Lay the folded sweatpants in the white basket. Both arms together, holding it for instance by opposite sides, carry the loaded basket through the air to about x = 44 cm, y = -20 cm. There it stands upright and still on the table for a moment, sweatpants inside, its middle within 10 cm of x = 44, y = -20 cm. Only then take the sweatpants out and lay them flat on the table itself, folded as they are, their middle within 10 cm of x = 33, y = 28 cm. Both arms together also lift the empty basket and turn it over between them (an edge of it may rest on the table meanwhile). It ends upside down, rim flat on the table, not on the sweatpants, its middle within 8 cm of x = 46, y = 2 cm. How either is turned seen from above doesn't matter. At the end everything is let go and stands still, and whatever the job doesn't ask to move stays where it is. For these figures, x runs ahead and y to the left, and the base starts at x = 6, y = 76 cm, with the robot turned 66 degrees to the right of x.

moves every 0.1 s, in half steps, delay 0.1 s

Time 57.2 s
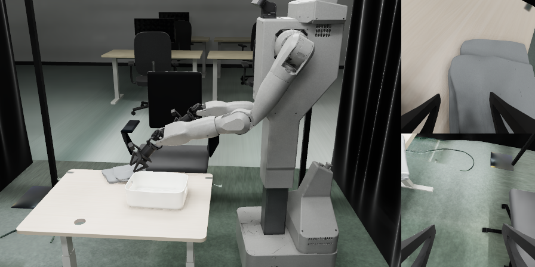C520 R458704804424565503495489599089e608670800 L412721709434573483461486591065e551651699 E500558

L502516496
L502516498
L500514500
L498512502e488494484
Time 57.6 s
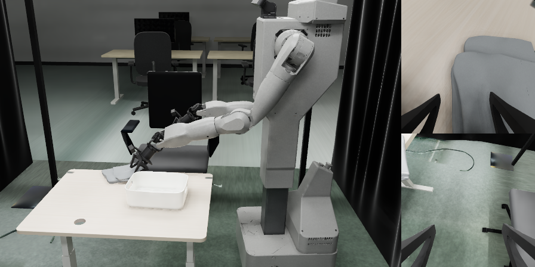C520 R458704804424565503495489599089e608670800 L413725708435573482460487591065e550651699 E500558

L498512502e486494484
L496512492
L496512490
L498514496
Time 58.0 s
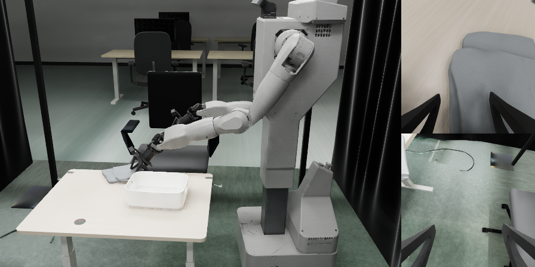C520 R458704804424565503495489599089e608670800 L413727708435573482460486591065e549650697 E500558

L498514500
L498514504
L498514502
L500514502e486492492
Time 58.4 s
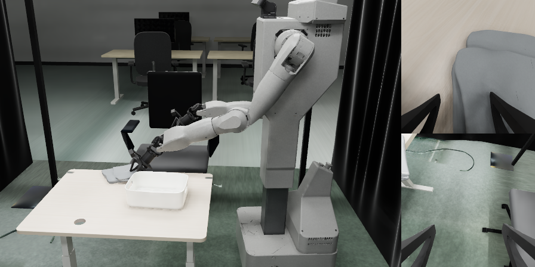C520 R458704804424565503495489599089e608670800 L412730707434573482460486591066e547649697 E500558

L502516504e486492490
L502516504
L502518500
L502518502
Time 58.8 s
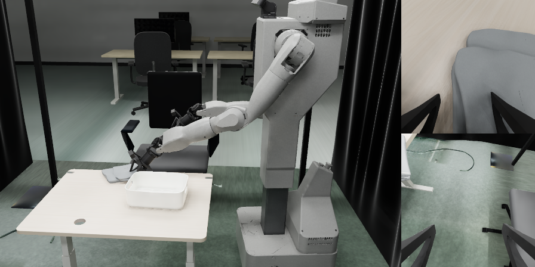C520 R458704804424565503495489599089e608670800 L411732707434573482460486591066e545647696 E500558

L500500500
L500500500500500500500
hold
L502504502
